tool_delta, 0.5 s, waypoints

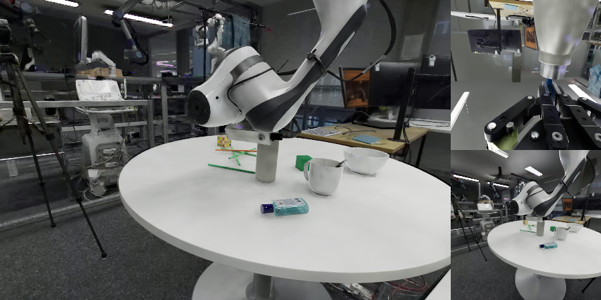R 147 38 742, 59 -2 81, -81 3 59, 8. Camera 307, 1 26 96, 100 -3 0

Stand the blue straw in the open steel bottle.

R507501499502502503499
